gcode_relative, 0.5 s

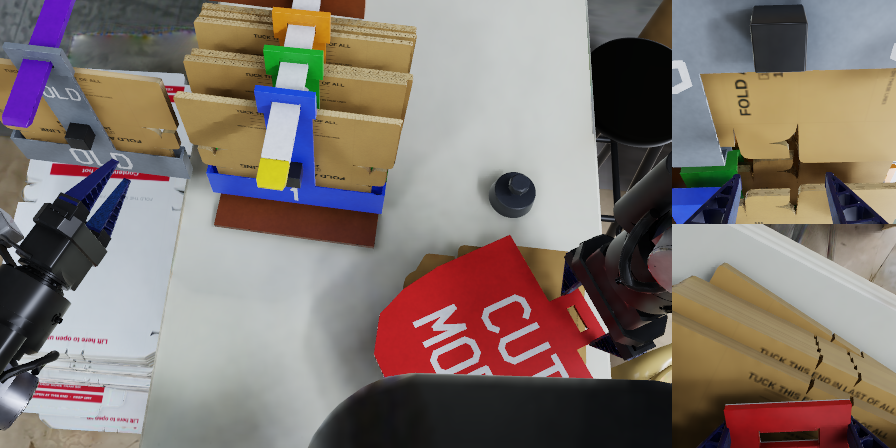R 309 -251 109, 0 0 -100, -91 -42 0, 64. L 463 320 141, 92 -38 -4, 4 0 100, 49. Camera 121 38 891, 36 1 -93, 3 -100 0

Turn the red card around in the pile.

T1 G91 G1 X8.8 Y9.3 Z2.2 A0.0 B0.0 C11.0 S39.6
T2 G91 G1 X14.3 Y56.2 Z0.6 A-0.4 B-0.1 C1.3 S49.8
